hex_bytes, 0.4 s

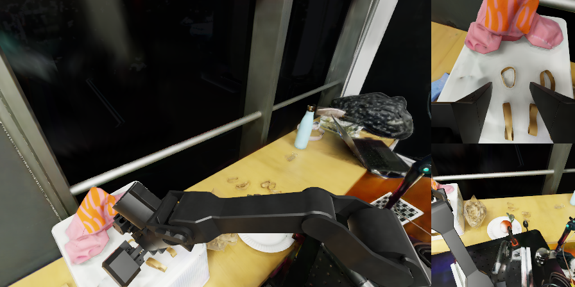R -168 476 288, -55 76 33, 51 -1 86, 53. Camera 698, 1 56 83, 100 -3 0

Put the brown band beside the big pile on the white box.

9D67FC576800800800639
